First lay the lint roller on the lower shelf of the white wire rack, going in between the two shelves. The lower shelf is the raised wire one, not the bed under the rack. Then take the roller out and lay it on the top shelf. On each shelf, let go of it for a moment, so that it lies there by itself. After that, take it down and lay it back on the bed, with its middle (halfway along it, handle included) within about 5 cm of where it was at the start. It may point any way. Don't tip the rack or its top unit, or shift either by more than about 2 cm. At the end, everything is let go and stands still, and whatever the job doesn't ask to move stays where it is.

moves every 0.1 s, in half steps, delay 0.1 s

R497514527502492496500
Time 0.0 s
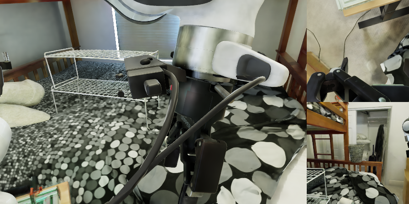C528 R504564301477595478484518597088e403476305

R494530551503484494500
R491542576503476490500
R489534564503480492500
R485534566505480489500
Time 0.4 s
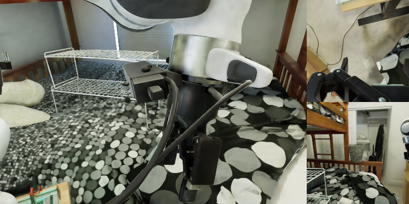C528 R504568307480595476477519595088e402476305

R486536570509480487500
R485542580510476485500
R485532562509482489500
R483532564509482489500
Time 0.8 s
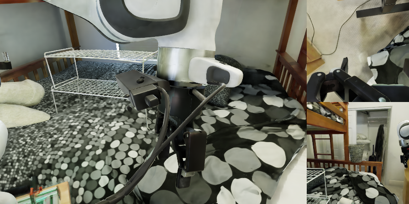C528 R503574317488596476467518593088e400476304

R484536568511480489500
R485542580511478487500
R485532562509482491500
R483534564509482491500
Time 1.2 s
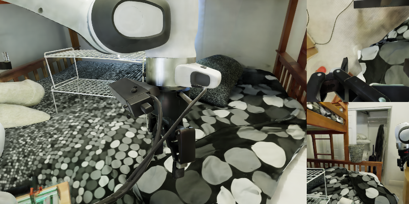C528 R502580327495598479459517590088e398477303

R486536568511480489500
R485542580513478486500
R485532562511482491500
R483534562511482491500
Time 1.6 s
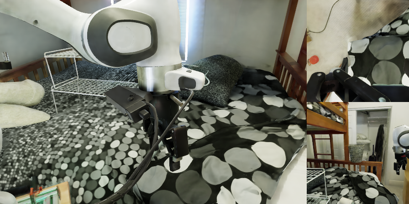C528 R501585337502598482451516586088e397477303

R486536568513482490500
R485542580515478488500
R487534562511484493500
R487538564511482493500
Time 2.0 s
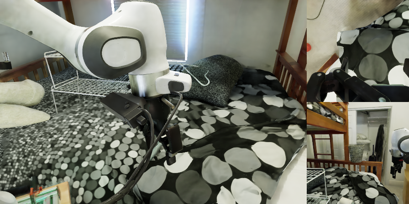C528 R499591347509599488444515582088e398477302

R490542570513482492500
R489550582515478492500
R489542564511484495500
R489546566511482495500
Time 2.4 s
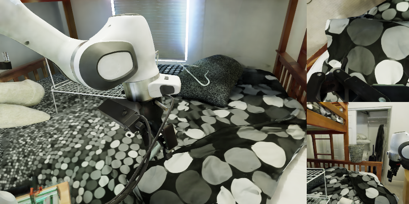C528 R498596356515599494438514577088e400476303

R492548571513482494500
R489554582517480494500
R489544564514484496500
R489546566514484496500
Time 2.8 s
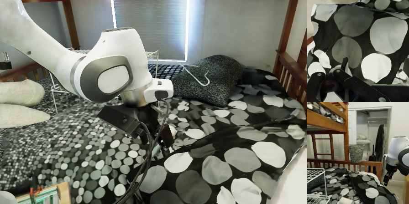C528 R496602366519598502432512573088e404476305

R492548571513482494500
R489554584517480494500
R489546564512484497500
R489550566514484496500
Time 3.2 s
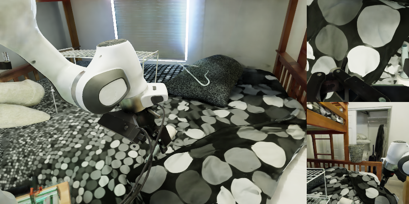C528 R495608376523597511427510568088e411475309

R492550571516482496500
R491556582517480494500
R491548563512484497500
R491552565514484496500
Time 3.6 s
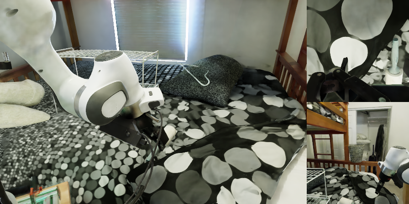C528 R493614386524595520422507562088e420475316

R494552571516482496500
R497552579517480494500
R498546569514484496500
R501544564512484497500
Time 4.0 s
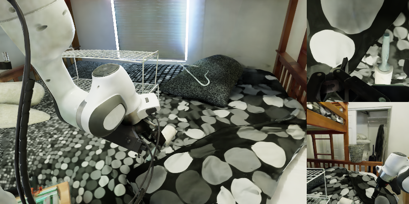C528 R490620394525592529418504557088e429477323

R505540560512486497500
R506534556511488495500
R504532552510488497500
R505528546508490497500
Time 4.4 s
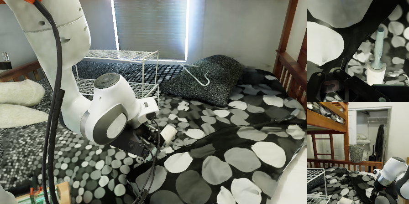C528 R489625401525590536415502553088e437481330

R507524540506492497500
R506520536506492497500
R506518534506492497500
R506516532506492495500
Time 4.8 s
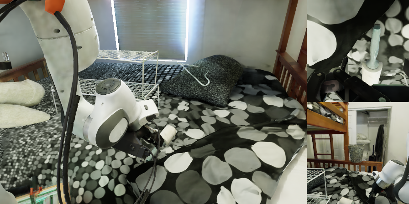C528 R489628405524589539414501551088e441483334

R506516532506492495500
R505512526504494498500
R508510519504494498500
R510506515
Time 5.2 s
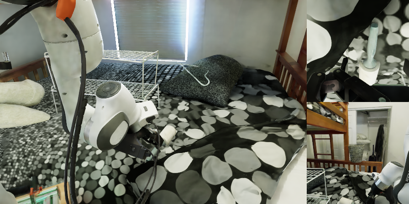C528 R489629407524588541413501549088e443485336

R510504513
R509504511
R509504511
R511504509
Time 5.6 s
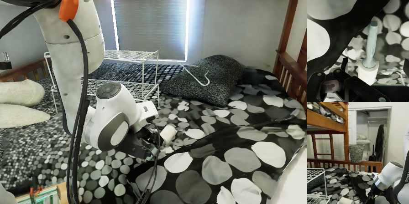C528 R489629408524588542412501548088e444485337

R509504505
R506502501
hold
hold
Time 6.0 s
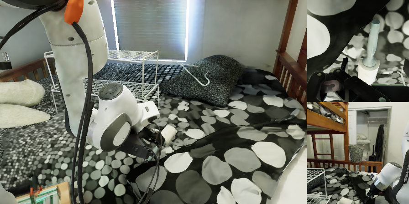C528 R490630409524587543412501547088e446486337

hold
hold
R503520510498502502460
R506542521498500504460
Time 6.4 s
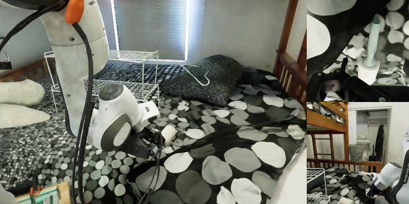C528 R490630409524587543412501547087e446487338

R510562533497500506462
R513574541497500508472
R510562535497500506483
R510558533499500506493
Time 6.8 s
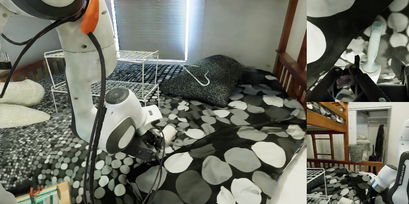C528 R491637412521588542412499547051e451491341

R508550531
R505540528
R505536526
R505530524
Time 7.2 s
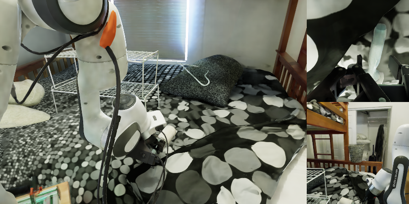C528 R492643415519589541412497547047e456497346

R504528522
R502520518
R502518516
R502518516
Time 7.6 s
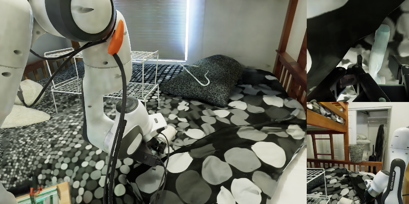C528 R493647417519589542411497546047e459500349

R504518516
R504518516
R501514512
R501510510
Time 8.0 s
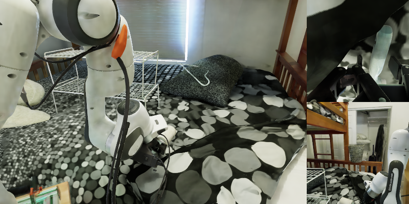C528 R494650418519589542411497546047e460502350

R499504508
R499502506
R499500506498504500460
R499500506498504500460
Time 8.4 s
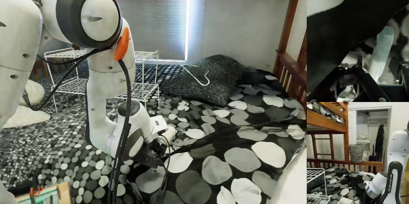C528 R494650419519589542411497546046e460503351

R499500506498502500460
R498500504498502500465
R500500500498500500475
R502500498498500500478
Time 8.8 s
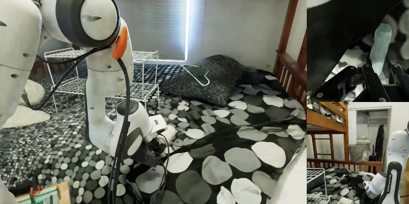C528 R493650420519589542412497547022e459503352

R502500498498500502478
R502500498498500502478
hold
hold
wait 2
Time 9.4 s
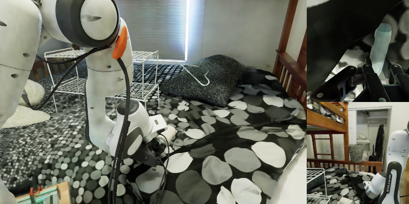C528 R494651420519589541412497547022e459503352

hold
hold
hold
hold
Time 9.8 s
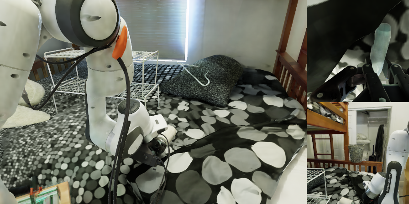C528 R494651420519589541412497547022e459503352

hold
hold
R498500496
R496500498
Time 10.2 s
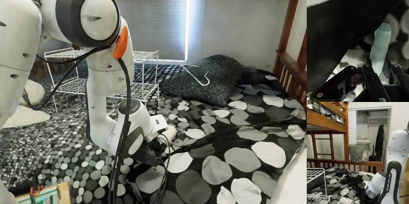C528 R494651420519589541412497547022e459503351

R496500498
R496500498
R496500498
R496500498
R496500498
R489464495
R483430492500500498490
R466392486
R450362482500500496490
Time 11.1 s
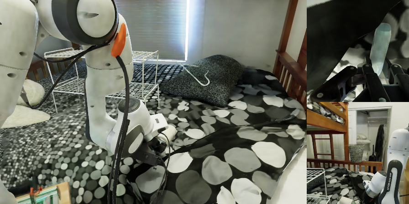C528 R494648419519590540412497547022e457500349

R433348481
R423344481499502494490
R416348483
R410352488
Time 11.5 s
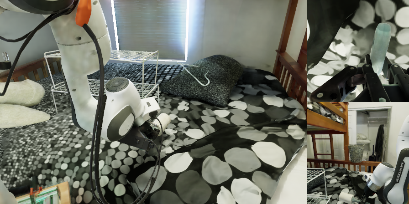C528 R487630418520590540411500545022e444487339

R407356495502502498490
R409358498
R408360502
R406362507506502499490
